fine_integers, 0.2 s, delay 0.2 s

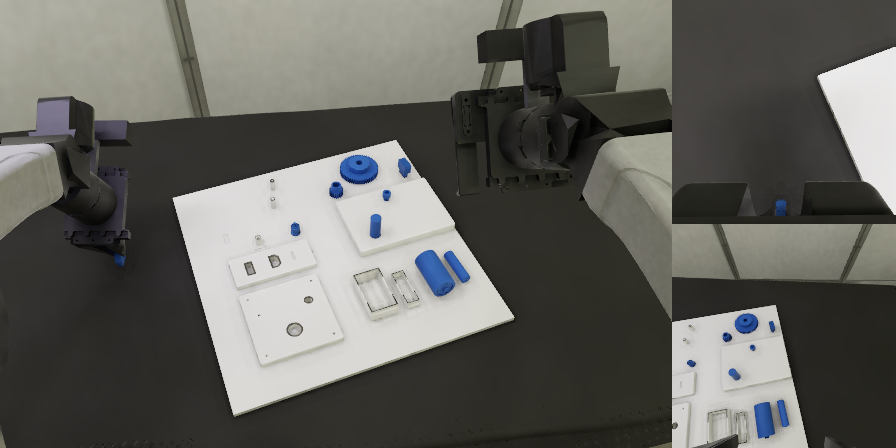R 339 -256 225, 75 -1 -67, -3 -100 -1, 74. L 465 209 46, 47 -8 -88, -17 -99 0, 7. Camera -121 -5 711, 66 -10 -75, -16 -99 -1
33858,-25602,22490,28667,-428,12834,7358,46509,20882,4615,29899,-2472,7678,669

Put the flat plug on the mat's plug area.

33849,-25606,22464,28672,-429,12820,7361,45911,23374,3092,30239,-440,8102,0
